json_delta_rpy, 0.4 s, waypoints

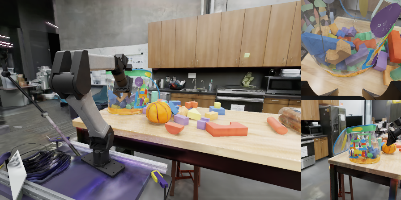R 267 118 127, 69 41 -60, 49 -87 -3, 51. Camera -331 -460 270, 82 55 -19, 55 -83 -1

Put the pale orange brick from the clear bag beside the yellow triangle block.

{"arm": {"position": {"x": 19.5, "y": 34.3, "z": -34.2}, "rotation": {"roll": -0.6, "pitch": -1.7, "yaw": 8.4}}}
